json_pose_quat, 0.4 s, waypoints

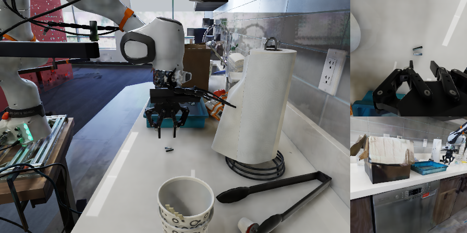R 515 -349 47, -2 2 -100, -100 10 2, 45. Camera 383 -968 380, 23 89 -39, 97 -25 0
{"arm": {"position": [0.515, -0.349, 0.047], "rotation": [0.001, 0.672, -0.740, -0.016], "gripper": 0.045}}

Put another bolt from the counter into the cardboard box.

{"arm": {"position": [0.518, -0.358, 0.023], "rotation": [-0.002, 0.677, -0.736, 0.000], "gripper": 0.044}}
